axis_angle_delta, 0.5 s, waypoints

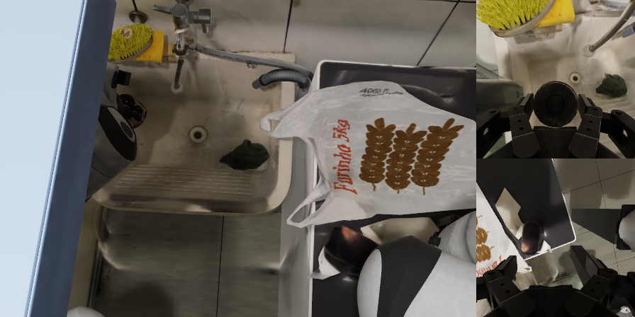R 329 -230 648, -3 0 -100, -100 -1 3, 85. L 503 387 389, 44 2 -90, 9 -100 2, 55. Camera 154 -11 1405, 31 12 -94, 36 -93 0

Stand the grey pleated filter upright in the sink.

left position: 3.2 -0.6 -20.7; rotation: -0.09 0.43 0.90 21.3; gripper: 1.5
